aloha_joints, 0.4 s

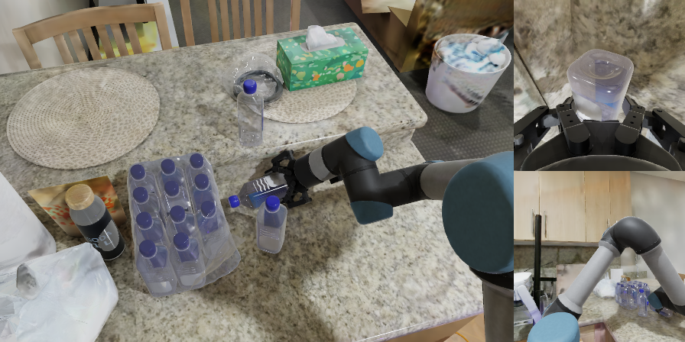R joints -198 -52 104 -166 -55 83, 727 50 46, 49 45 -75, -87 19 -46, 64. Camera 262 420 857, 52 -35 -78, -57 -82 0
[-3.462, -0.900, 1.816, -2.896, -0.954, 1.452, 0.75]

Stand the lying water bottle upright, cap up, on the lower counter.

[-3.462, -0.905, 1.816, -2.895, -0.954, 1.451, 0.29]
